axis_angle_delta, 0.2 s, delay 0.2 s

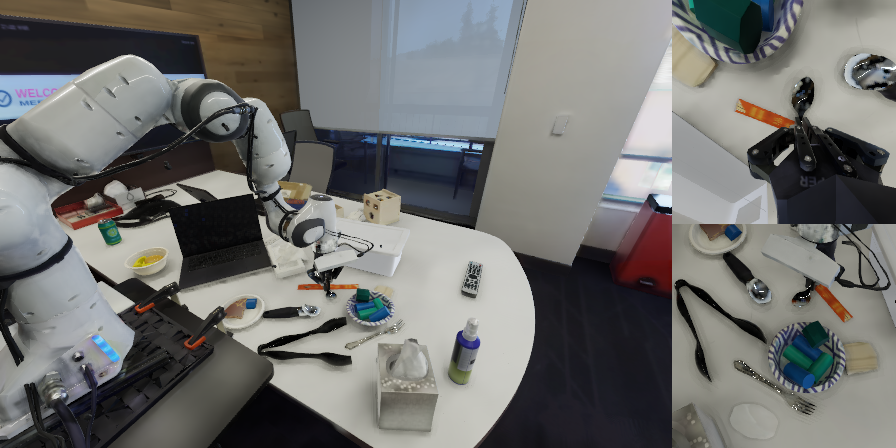R 572 -173 21, 0 0 -100, -80 60 -1, 9. Camera -64 -622 671, 75 47 -46, 51 -86 -4

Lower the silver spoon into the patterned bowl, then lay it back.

position: -0.5 -1.6 10.2; rotation: 0.23 -0.11 -0.97 8.2; gripper: 0.0
